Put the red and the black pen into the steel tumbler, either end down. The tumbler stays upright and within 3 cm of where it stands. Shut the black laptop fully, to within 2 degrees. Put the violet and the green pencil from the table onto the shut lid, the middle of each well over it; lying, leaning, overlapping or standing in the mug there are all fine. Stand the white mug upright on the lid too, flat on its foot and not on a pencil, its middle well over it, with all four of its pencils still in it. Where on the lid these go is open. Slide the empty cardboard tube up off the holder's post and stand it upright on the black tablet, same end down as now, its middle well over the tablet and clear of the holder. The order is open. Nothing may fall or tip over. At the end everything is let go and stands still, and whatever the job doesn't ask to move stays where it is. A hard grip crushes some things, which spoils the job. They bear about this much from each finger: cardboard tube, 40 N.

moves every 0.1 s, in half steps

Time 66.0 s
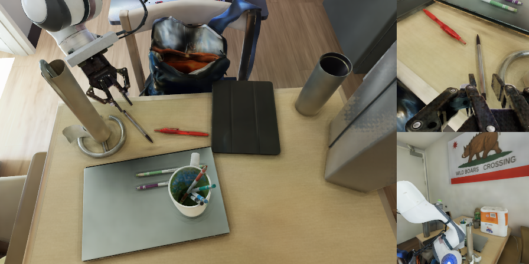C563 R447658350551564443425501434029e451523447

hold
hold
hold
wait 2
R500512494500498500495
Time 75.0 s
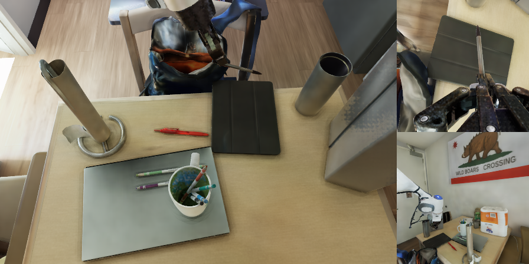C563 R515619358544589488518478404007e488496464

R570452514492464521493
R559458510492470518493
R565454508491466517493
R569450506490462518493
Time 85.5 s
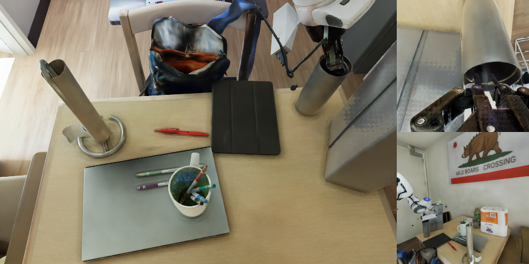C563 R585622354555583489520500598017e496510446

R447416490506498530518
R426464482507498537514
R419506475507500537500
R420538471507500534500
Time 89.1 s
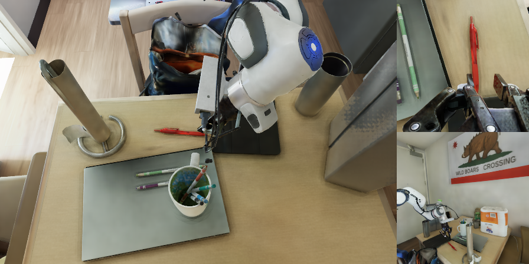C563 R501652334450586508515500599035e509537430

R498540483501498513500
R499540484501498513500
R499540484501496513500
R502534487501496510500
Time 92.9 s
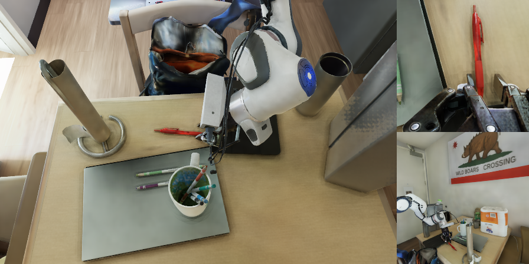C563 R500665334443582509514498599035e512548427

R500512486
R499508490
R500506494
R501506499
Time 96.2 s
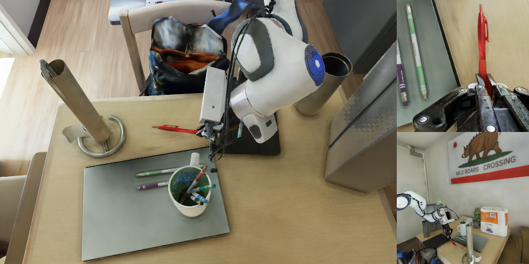C563 R500657330444583506514502599010e511544428

R499462523507498502490
R501460518
R501464513
R501476507
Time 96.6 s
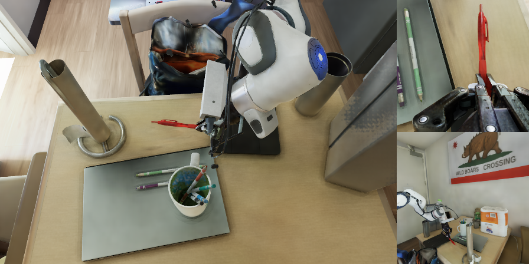C563 R500652332444582508513500599010e511541429

R501490504
hold
R501508499
R500508497
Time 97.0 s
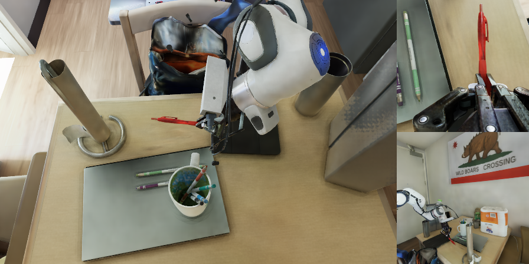C563 R500651333443582508513499599010e511539430

R500506494
R500504492
R500504492
R500504492
R500504492
R500504492
R500504492
R499504493
R500502494
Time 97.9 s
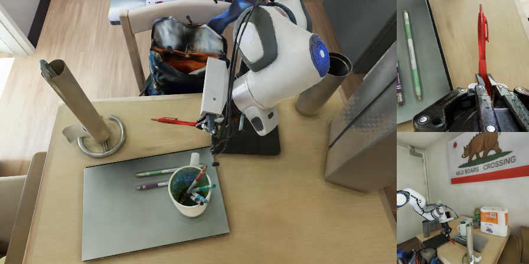C563 R500652333443582508512499599010e511540430

hold
hold
hold
hold
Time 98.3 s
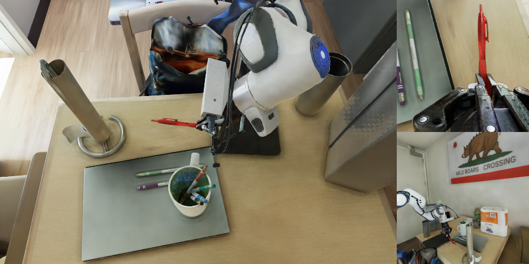C563 R500652332443582507512500599010e511540430

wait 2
R517460506498500483490
R532420511497500467490
R566394520497496453490
R591378535497494445490
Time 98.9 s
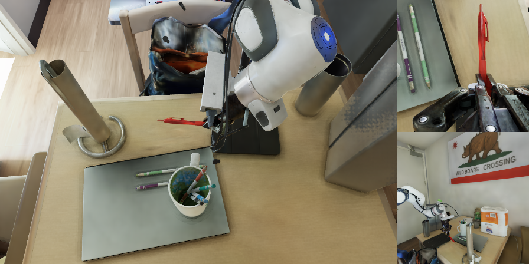C563 R506644331454589506514500599010e509534432

R610380550498492442490
R620388560498490442490
R622396566499490443490
R620400566497490445490
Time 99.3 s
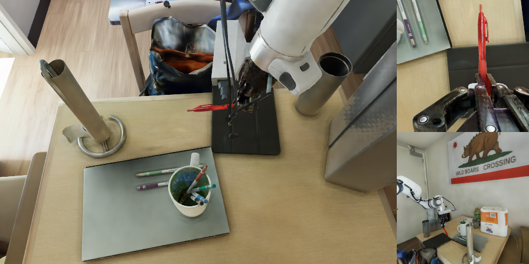C563 R525628335482598504513498599010e504520439

R617402563496490446490
R614402560496488446490
R611400560493488446490
R610400559493490446490
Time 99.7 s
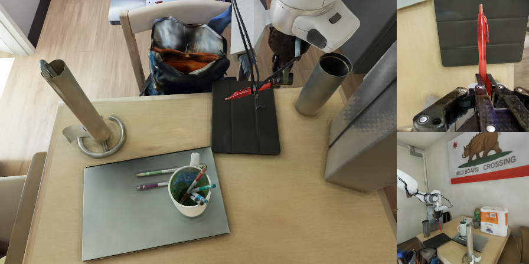C563 R545614340511599503510496599010e500511446

R610400559493490449490
R610400559492490450490
R609400557492490450490
R609402557490492452490
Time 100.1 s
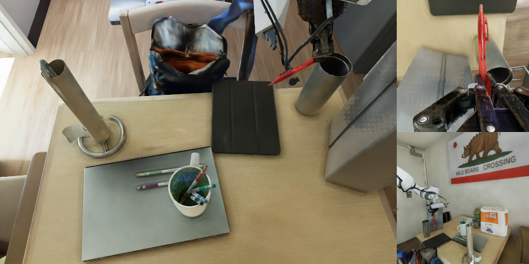C563 R564599345538592501507496600010e498505452

R606404554490492452490
R606406554490492452490
R603406554489492453490
R602408553489492453490
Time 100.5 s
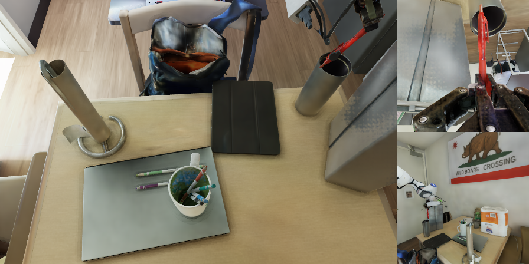C563 R583584350563578500504496600010e496502456

R565438543491494470490
R527468532492496486490
R499492523493498498490
R490500518493498501490
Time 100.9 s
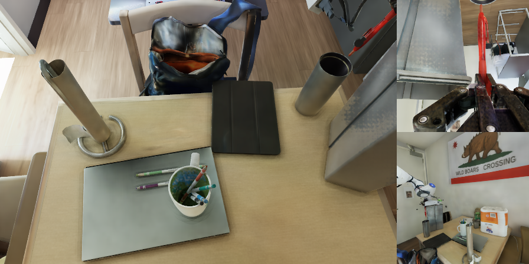C563 R590578352571571500503497600010e496500457

R487502518493498504490
R490500518493498504490
R491500520494498503490
R494500517
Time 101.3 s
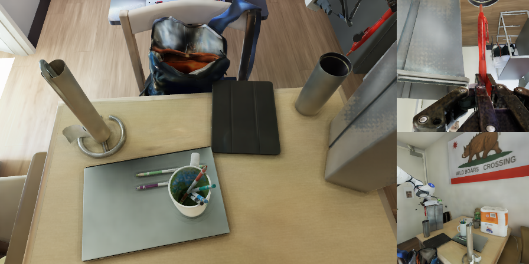C563 R590578354570571499502499600010e496499459

R495500510
R497500503
hold
hold
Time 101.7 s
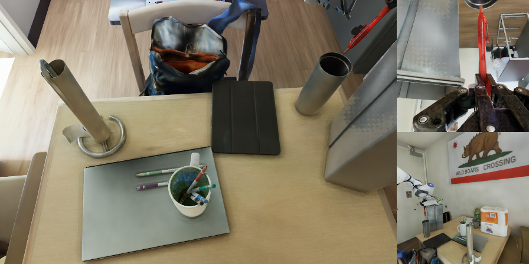C563 R589578355570572499502500600010e496498461

R502500496
R503500497
R503502497
R503502497
R503502497
R503502497
R503502497
R500532497
R500562497
R497586497
R496602498
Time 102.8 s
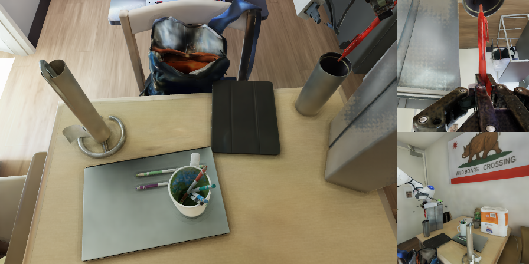C563 R588586355570571499502500600010e495500458

R496604498
R499600499
R499598499
R499596499
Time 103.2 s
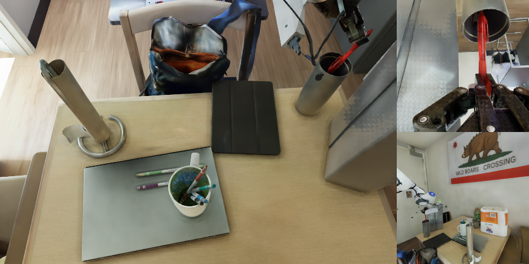C563 R586601355570571499502499600010e494504452

R501590499
R504566499
R506554497
R507544499
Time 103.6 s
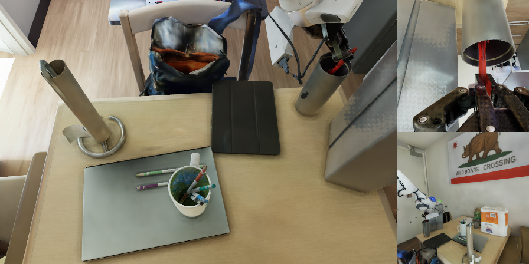C563 R585613355570571499502499600010e494508447

R507540499
R507538499
R506534500
R506528500
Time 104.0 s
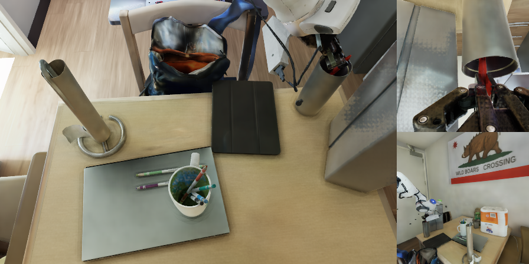C563 R585618355570571499502499600010e493511445

R507524499
R507522499
R507520499
R507520499
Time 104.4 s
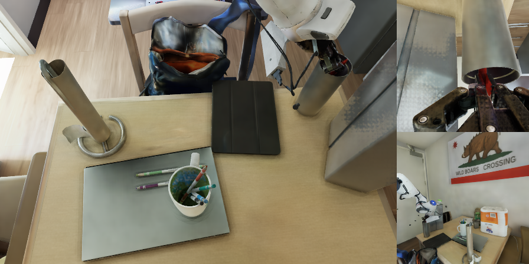C563 R585621355570571499502499600010e493512444

R507514499
R507510499
R509504497499500501514
R509502497499500501510
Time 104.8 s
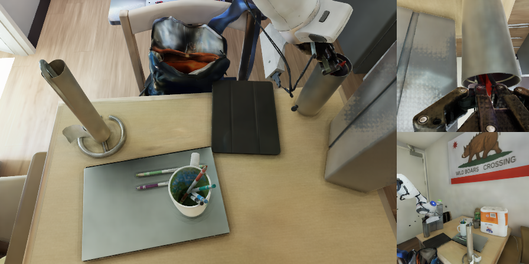C563 R585622355570571499502499600014e493513443

R510502499499500501509
R510502499
R507502499
R504502499
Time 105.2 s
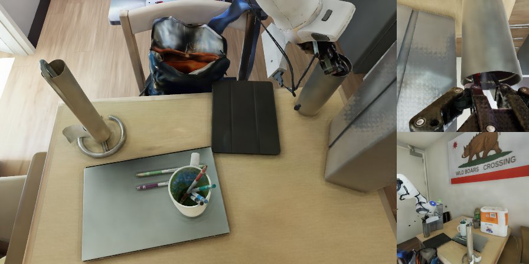C563 R586622355570572499502500600019e494513443

hold
R499502496
R497502497
R497502497
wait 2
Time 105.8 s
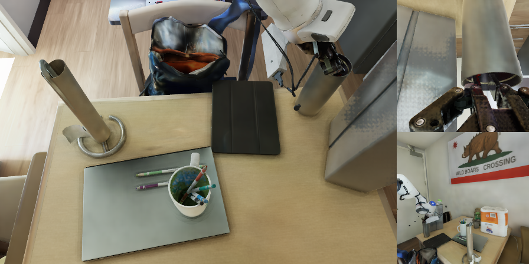C563 R586623355570572498502500600019e494513443

hold
hold
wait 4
R500454500
R500410500
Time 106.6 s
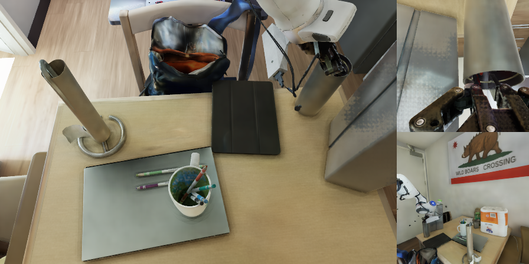C563 R586621354570571498503500600019e494512444

R472386505504512502540
R440378515505524506540
R410408527507528507540
R387444540508530509540
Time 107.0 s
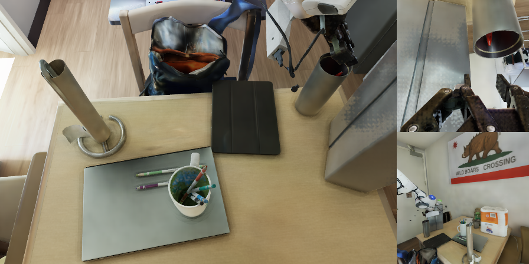C563 R581605350570571490514500599046e494505451

R377474547510528507540
R402494545510520507537
R404498544508520509528
R405496542507522507519
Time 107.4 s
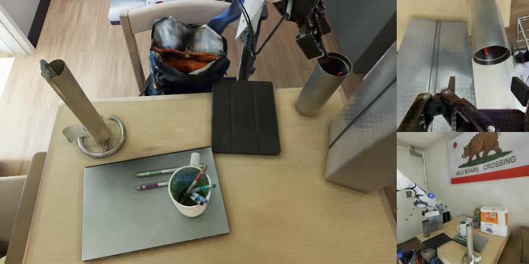C563 R568603352567573485525497597083e492499459

R395490541507526507509
R414490537504520507500
R411490537505520509500
R407490538505522509500
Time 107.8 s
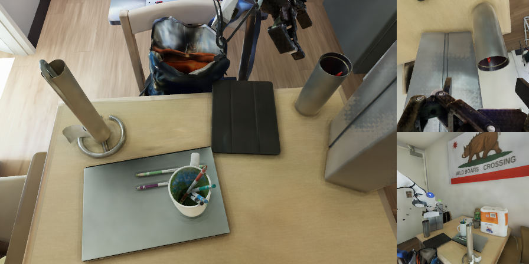C563 R557602354564574480535496594088e491495465

R396490538507526507500
R415494536504522507500
R413492535505522509500
R410492535507524507500
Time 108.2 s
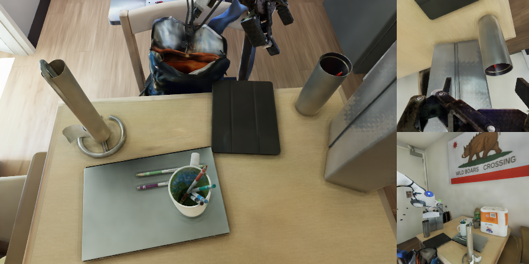C563 R545600355560576474545495589088e491493471

R399492532507528507500
R417494531504522507500
R413494530504522507500
R410494530505524506500
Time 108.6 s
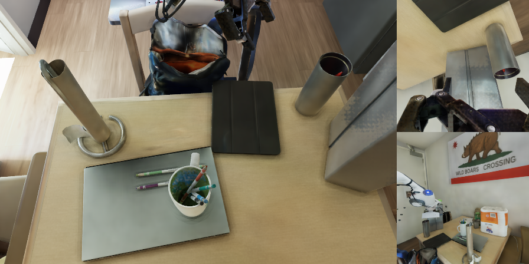C563 R535599355556577470553494584088e491491476

R399494527507528507500
R417498526505522506500
R416498524504522507500
R412498523505524509500
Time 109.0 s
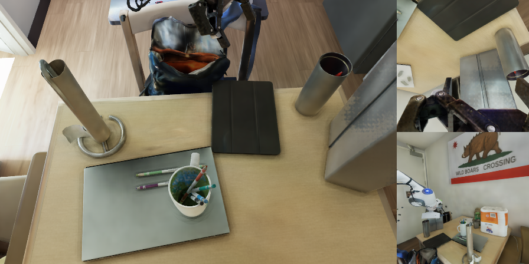C563 R522597355551578465564493577088e491489480

R400496522507526510500
R419498524505520509500
R414498523507520510500
R409500523507522510500
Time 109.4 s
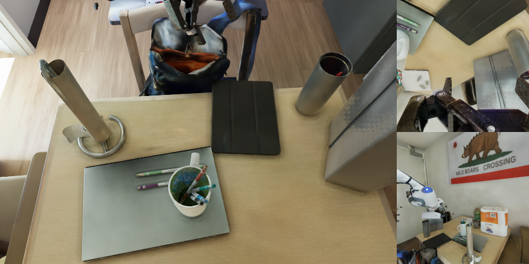C563 R511595354547579460572493569088e490489482

R398500519508526512500
R417502523507520510500
R416502521508520509500
R410502518510522510500
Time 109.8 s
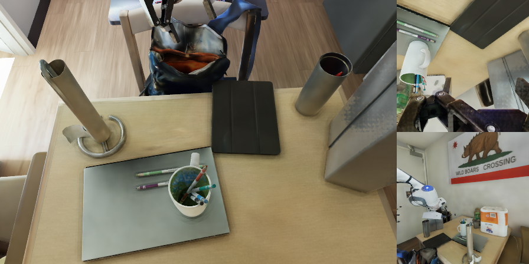C563 R499594353541580457579492561088e489488483

R399500515508526512500
R419500516507520510500
R419498513507520510500
R415496509508522509500
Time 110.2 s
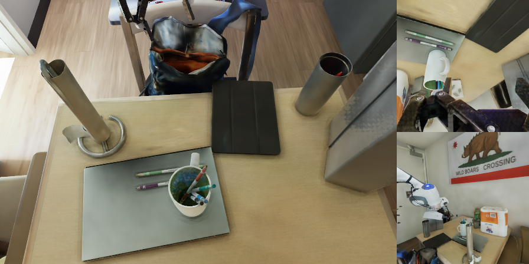C563 R488593353535582455585493552088e488488484

R404494505508526509500
R423496506507520507500
R419496502505520509500
R415498500507522507500
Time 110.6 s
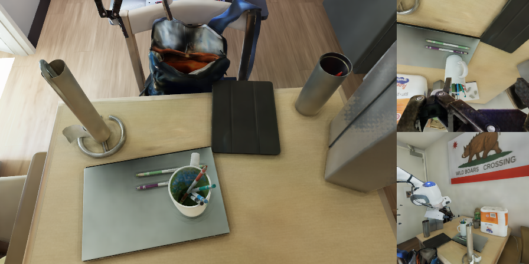C563 R476592352527584453591494541088e487488484

R403498496507524507500
R422502496507518507500
R420504493507520507500
R415506489507522507500
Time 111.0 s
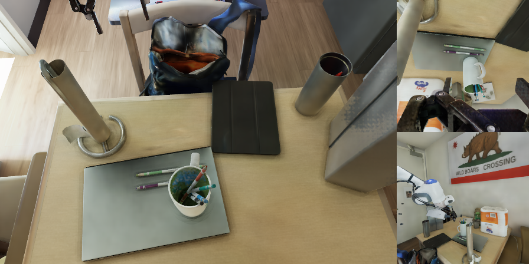C563 R464590350520585452595495531088e485489483

R404504486507526507500
R424506489505518506500
R420506488507520504500
R416504486508522506500
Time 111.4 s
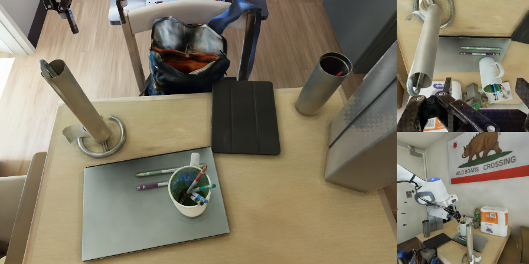C563 R453588348514586452598496520088e483489481

R409504484508524506500
R423504488505518506500
R432506489507516504500
R439508491507514504500
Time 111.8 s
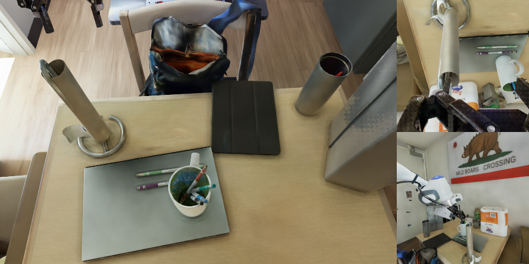C563 R442587346507587452599497510088e480491478

R446508493507514504500
R452508496506512503500
R459508497506510503500
R463508499506508503500
